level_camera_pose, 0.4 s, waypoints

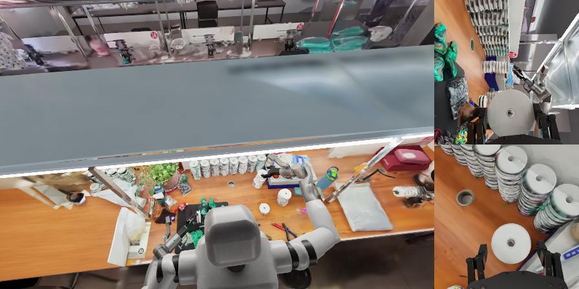R 298 1076 633, -53 73 43, 63 0 78, 72. L -150 1107 345, 66 7 75, -1 -100 10, 67. Camera 1267, -2 77 63, 100 3 0
R574769408447573543563500578072 L462777336566507575499400510067

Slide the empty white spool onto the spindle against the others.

R575771408447573543563500578072 L465777336566507575499400510054
